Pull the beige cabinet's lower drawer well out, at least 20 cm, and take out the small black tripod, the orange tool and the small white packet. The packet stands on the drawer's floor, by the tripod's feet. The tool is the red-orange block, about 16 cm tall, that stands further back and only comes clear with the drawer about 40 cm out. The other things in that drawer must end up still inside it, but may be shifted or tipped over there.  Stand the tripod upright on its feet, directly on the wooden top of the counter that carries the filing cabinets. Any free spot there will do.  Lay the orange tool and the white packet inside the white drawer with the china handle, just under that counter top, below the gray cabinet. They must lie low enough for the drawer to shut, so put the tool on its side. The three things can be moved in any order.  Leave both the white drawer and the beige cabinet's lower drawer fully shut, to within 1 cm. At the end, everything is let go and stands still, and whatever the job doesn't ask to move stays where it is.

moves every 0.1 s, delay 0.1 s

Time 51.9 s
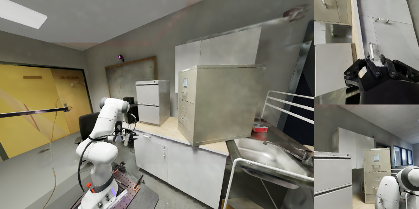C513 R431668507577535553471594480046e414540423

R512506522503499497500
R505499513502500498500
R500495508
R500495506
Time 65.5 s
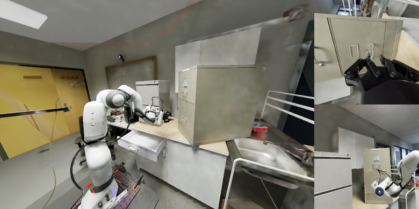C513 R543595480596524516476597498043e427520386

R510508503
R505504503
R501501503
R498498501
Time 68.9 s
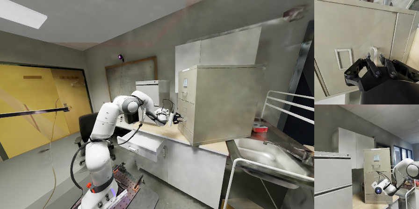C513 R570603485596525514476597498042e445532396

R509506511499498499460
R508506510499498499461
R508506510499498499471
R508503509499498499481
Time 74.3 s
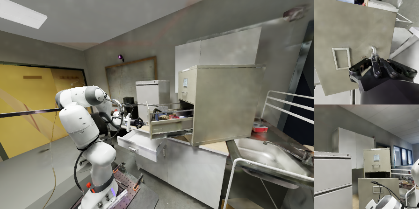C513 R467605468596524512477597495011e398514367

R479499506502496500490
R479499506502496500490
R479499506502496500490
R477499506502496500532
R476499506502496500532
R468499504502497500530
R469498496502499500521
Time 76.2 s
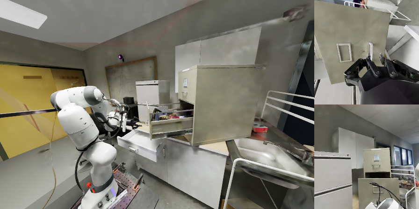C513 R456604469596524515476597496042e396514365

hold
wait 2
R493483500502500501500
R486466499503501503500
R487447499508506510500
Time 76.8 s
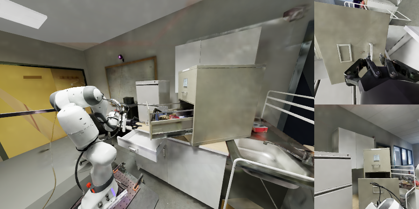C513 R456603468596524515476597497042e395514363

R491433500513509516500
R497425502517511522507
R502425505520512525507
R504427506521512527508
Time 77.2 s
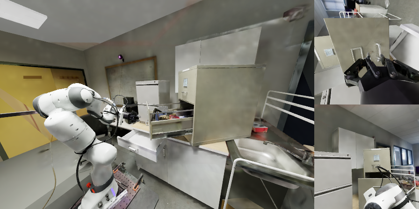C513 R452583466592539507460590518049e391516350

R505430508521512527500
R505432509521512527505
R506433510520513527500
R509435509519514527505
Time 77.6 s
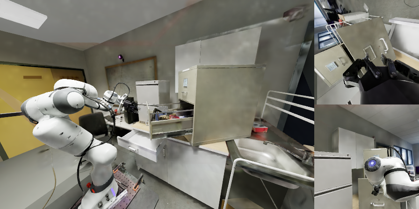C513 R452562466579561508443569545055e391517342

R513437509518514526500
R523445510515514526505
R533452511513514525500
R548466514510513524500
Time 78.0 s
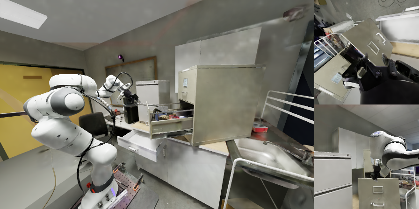C513 R453546466565575512436545563060e393517342

R560476517507512523500
R575490519503511522500
R584499520501510522500
R592505520499509521500
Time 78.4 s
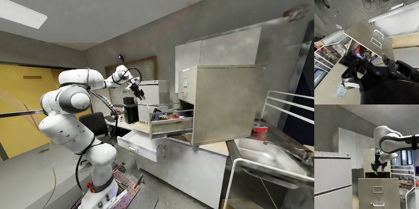C513 R470538467545588513437520575061e399515352

R596508521498509521500
R597508521498508520500
R597508521498508519500
R587505520498506513500
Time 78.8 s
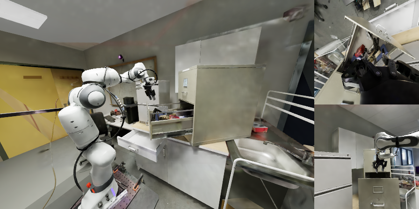C513 R491541469528595511441508580061e410514366

R578504520498503508500
R554502517498501504500
R535500513498500502500
R521499508
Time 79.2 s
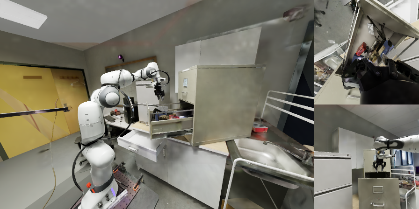C513 R509542473519598510444502583061e422517382

R515499504
R514501501
R514503500
R514504500
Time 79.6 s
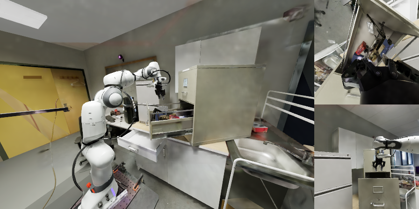C513 R510541474519598510444503583061e425519385

R511504500
R506502501
hold
R499498500
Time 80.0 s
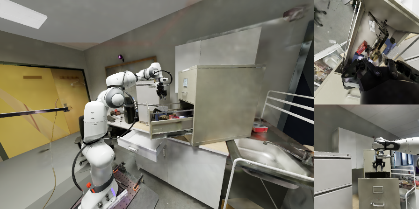C513 R514542475519598508444504583061e427520387

R498497499
R498498499
R498500499
R498501499
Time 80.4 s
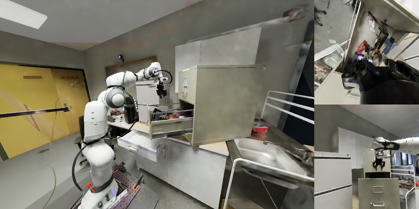C513 R514542475519598509444503583061e427520388

R498501499
R498501499
R498501499
R498501499
R481511503495506503500
R464521507490512506500
R451528512486518509500
R447532516483521508500
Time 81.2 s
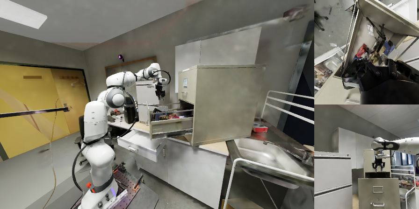C513 R504546475512599501449505586061e426521390

R459535514484519506500
R471538511486517503500
R489543503490512501500
R500548496494509499500
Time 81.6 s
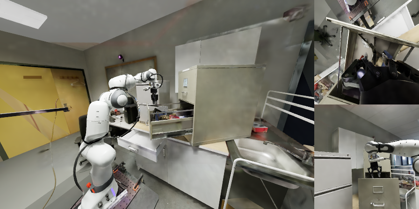C513 R491556479503599488460512591061e426523395

R505543492496506497500
R507536491499504496500
R505527490500503496500
R503520489500503496500
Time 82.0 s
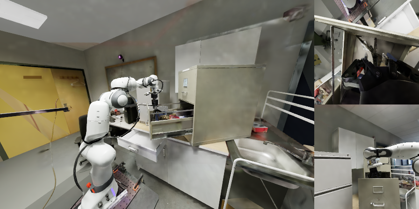C513 R491570479500599483463516592061e426522395

R503511491501502496500
R503505493501502495500
R504502495501502495460
R504500496501502495460
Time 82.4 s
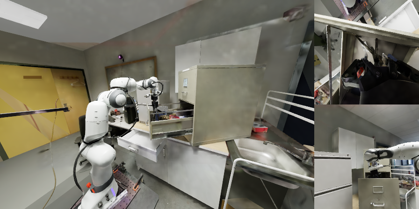C513 R491573477500599483464516592057e425521392

R505500497500502495460
R505500498500502495460
R503500498500502496463
R501500499500501498472
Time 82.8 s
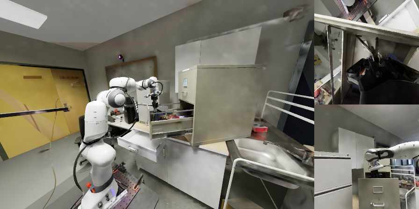C513 R492573477503599483465516592019e424520391

R500500499500501499481
R500500500500501500481
R500500500500500500481
hold
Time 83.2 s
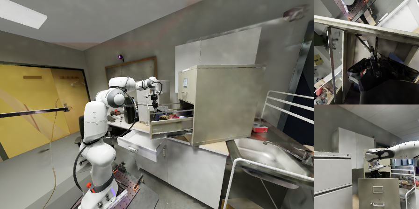C513 R492573476504598483466517593019e423520390

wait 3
R500497501
R500494501
R500494501
R500494501
R500494501
R500494501
R500494501
R501494501
R501495500
R500497499
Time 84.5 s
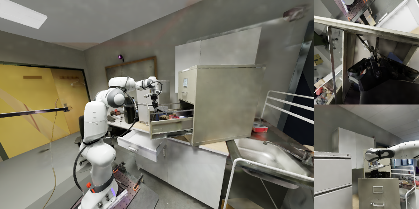C513 R492572476504599484466517593019e423520390

R500500500
hold
hold
hold
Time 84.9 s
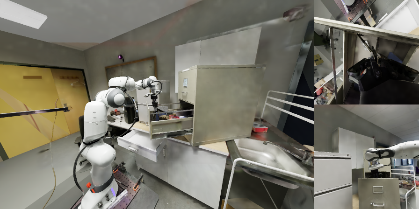C513 R492571476504599483466517593018e423520390

R501501501
hold
hold
hold
hold
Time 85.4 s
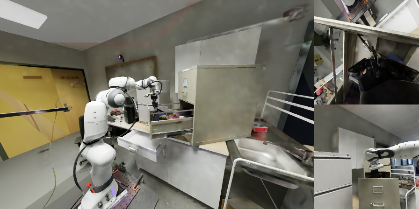C513 R492571476504598483466517592018e424520391

hold
hold
R502486500501500500490
R503472499502500499490
R509447497505500497490
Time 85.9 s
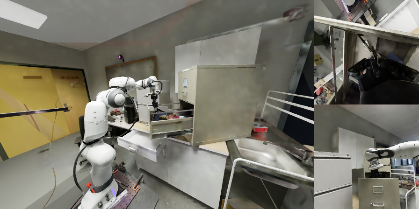C513 R492569476504599483466517592018e424520391

R514428496507500496490
R517416494509500494490
R518412493510500493490
R516413491512499492490
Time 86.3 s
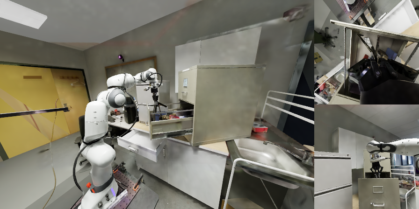C513 R496546473509599491466511594018e425521391

R513416489513498491490
R509418484515496489490
R505418480516495487490
R500417475517494486490
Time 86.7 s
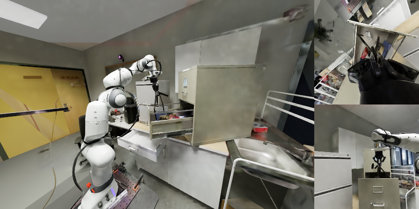C513 R499522468519598505464502593018e426520389

R497415471518493485490
R494419474517491485490
R491424479517490485490
R484436492515487485490
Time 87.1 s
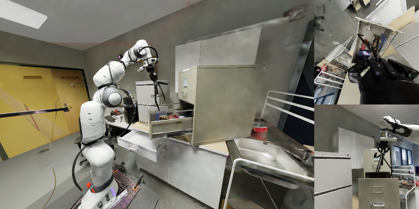C513 R497500460530593519458495591018e422518383

R479446503513484485490
R469460517509480485490
R460471528506477486490
R449486540503473486490
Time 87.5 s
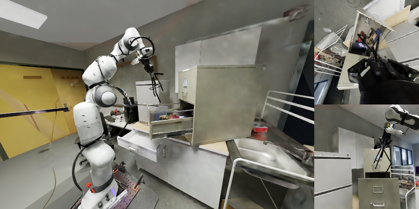C513 R488482460539585537440493580018e416515376

R443495548500471485490
R438503553498469484490
R437507554497469482490
R437508554497469482490
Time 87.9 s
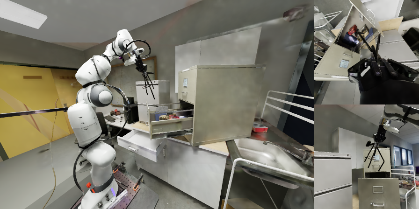C513 R471480474536581546420501560018e411514373

R437508554496469481490
R440509553496469482490
R442510553497469482490
R451516553497470483490
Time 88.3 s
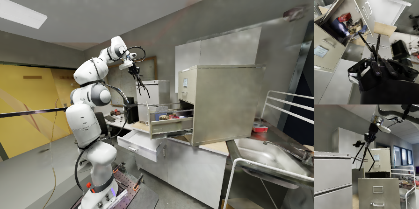C513 R447484492530579554405518526018e407514373

R458521554496472484490
R469532553495474485490
R475539552494476487490
R485550549493478488490
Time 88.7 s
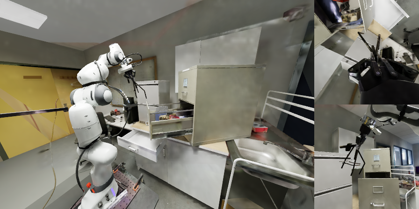C513 R435491504524580555404528500018e407514376

R492557546493479489490
R500566542492481491490
R504572539491482492490
R506577537491483493490
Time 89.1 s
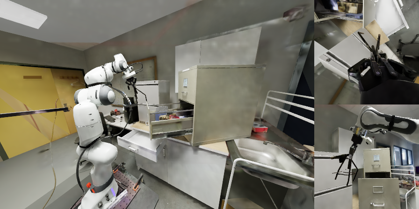C513 R432509517520584550409535477018e408515382

R506578536491483494490
R507579536491484495490
R508579535491484495490
R509578535491484495490
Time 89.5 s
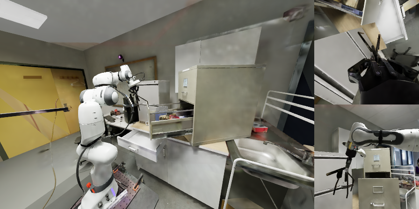C513 R434537528517590540418535455018e410518390

R509578536491484495490
R509578537490484495490
R509577537490484494490
R509575541490486494490
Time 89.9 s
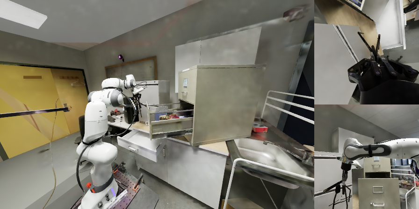C513 R437560535513594530425530440018e413522399

R508573545490488495490
R506569550490491497490
R505568552489495498490
R503557545491497499490
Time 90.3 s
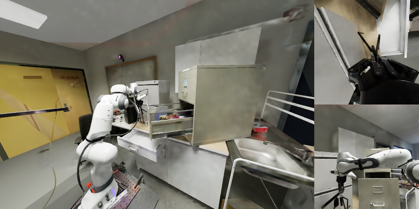C513 R440587546512598517433521428018e418535416

R502547538493498499490
R500526527497499498490
R499507518499499497490
R498494512501499497490
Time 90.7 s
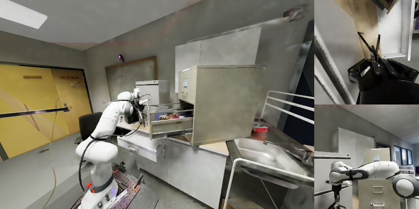C513 R441602554510599510433514427018e419549429

R497488507501499496490
R496489505501499496490
R496492504501499496490
R496496504501499497490
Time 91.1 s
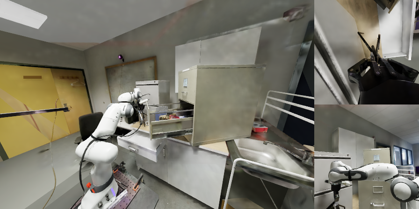C513 R441599555511599510434515427018e419552431

R498500502
R501502501
R503502500
R503501500
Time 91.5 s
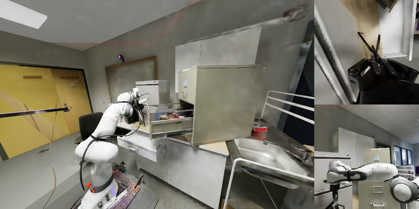C513 R440599556513599510435516426018e418552431

hold
hold
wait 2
R500504501502505500490
R502508500504510499490
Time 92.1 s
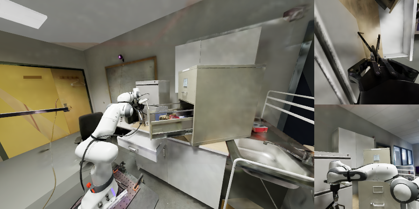C513 R441599556513598511434517427018e418552431

R502513498505514498490
R503515494505517498490
R502513490504515498490
R501510488503513498490
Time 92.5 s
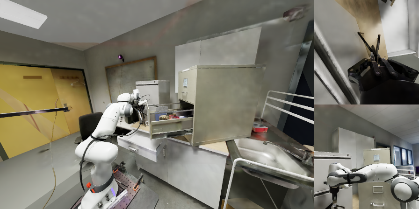C513 R441603559515598515427522435018e418551430

R500508487501509499490
R500508487500506499490
R500505488500504499490
R500502489500503499490
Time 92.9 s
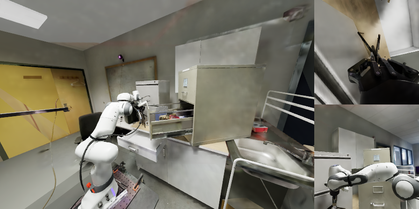C513 R442606558517597516423523441018e418548428

R500500489499503499529
R500500490499503499529
R500500490499502499528
R499502490499502500519
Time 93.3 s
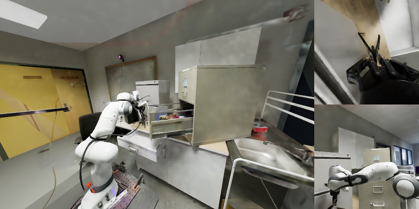C513 R442605558518597517422525442036e418546427

R498505491498502500510
R498506493
R499506496
R499504499
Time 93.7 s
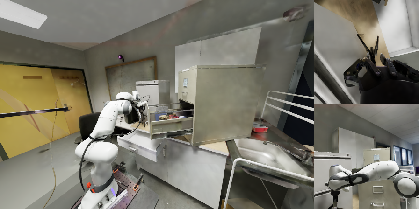C513 R442606556518597515421524443046e418545426

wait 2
R500499502
R500499502
R500499502
R500499502
R500499502
R500499502
R500499502
hold
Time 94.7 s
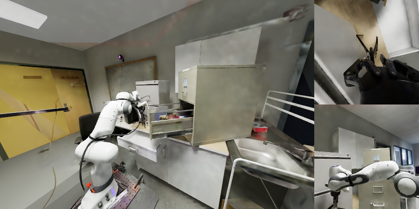C513 R442607555518597515421524443046e417545426

hold
hold
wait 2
R497482497
R493463494
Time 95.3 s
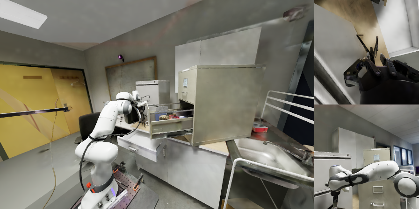C513 R442606556519597515421524443046e417544426

R488447489501503501505
R484437483501506502505
R478435475504516505506
R473437468506524508500
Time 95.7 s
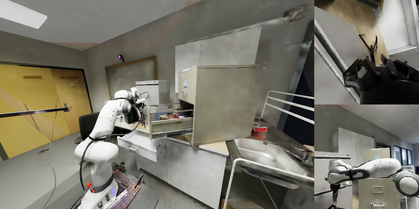C513 R439589554520597517418526449052e415541424

R468441463507531510505
R466444458507534512500
R465447455508536512505
R466448454508537512500
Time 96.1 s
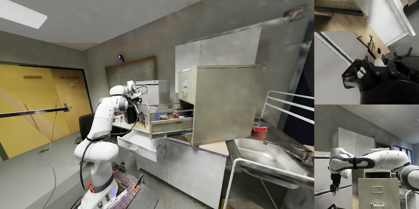C513 R430570547518596522404522480058e412534416

R466449452508537512505
R466450452508537513500
R469452452507537513505
R473454452507536512500
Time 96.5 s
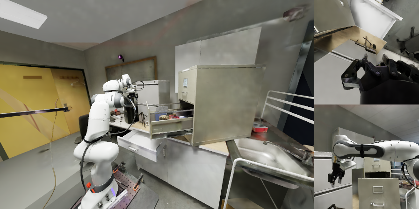C513 R421552537517595526403512519064e409526406

R483459453507535511505
R491464455506533511500
R504473455505531510500
R514479456504529510500
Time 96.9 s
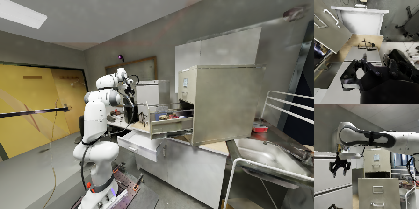C513 R418538527518594529413501549069e407521398

R527487456503527509500
R536492455503525509500
R549500455502523509500
R558505454501521508500
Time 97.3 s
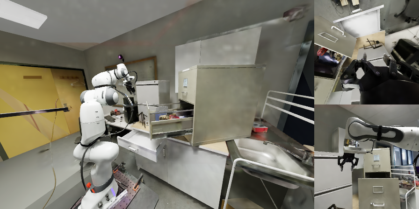C513 R430530516521593529432492573069e408518389

R566510455501519508500
R570514457501518507500
R572515459502517507500
R572515461502516507500
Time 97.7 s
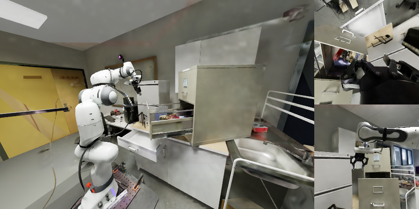C513 R454531504523594525449490585069e411516382

R571514463503516507500
R571513464503516507500
R570513465503516506500
R571512467503515506500
